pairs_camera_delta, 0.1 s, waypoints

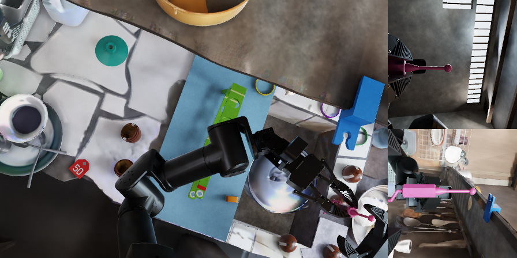R 371 211 841, -67 -68 -30, 67 -73 12, 91. L 342 178 793, 72 63 -28, -68 72 -13, 22. Camera 1380, 12 -13 -98

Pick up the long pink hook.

R: position x=-5 y=-5 z=-4 rotation rx=-0.1 ry=-0.4 rz=-0.3 grip=-42 | L: position x=+0 y=+0 z=+0 rotation rx=+0.1 ry=+0.2 rz=-0.2 grip=-22
